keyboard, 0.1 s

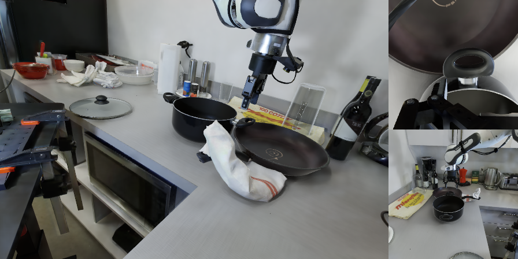R 205 183 600, -4 100 2, -55 -1 -83, 88. Camera 342, 6 43 90, 99 -13 0

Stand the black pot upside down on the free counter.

> d3 s1
